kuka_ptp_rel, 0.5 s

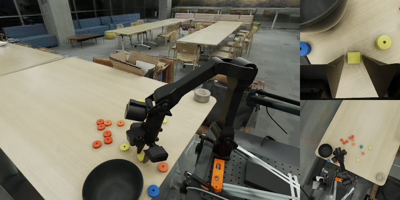R joints 22 90 56 -38 -7 -20, 299 145 17, 24 23 -94, 69 -72 0, 45. Camera 159 538 515, 23 -82 -52, -96 -27 0

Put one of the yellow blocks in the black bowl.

PTP_REL {A1 0.06, A2 -0.23, A3 -0.38, A4 0.39, A5 -0.01, A6 -0.08}
GRIP(1.2)
